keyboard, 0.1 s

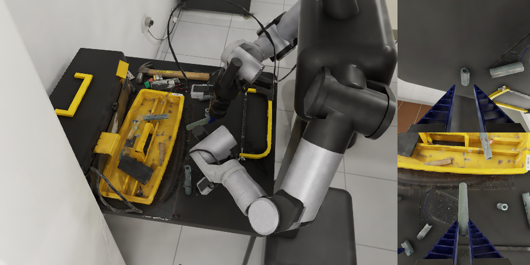R 45 957 829, -37 93 3, 9 0 100, 19. L 141 1035 613, 32 94 13, -39 0 92, 38. Camera 1080, 1 78 63, 100 -1 0

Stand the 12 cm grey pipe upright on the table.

R> r4 s4 k1 e3 l3 x13 L> a1
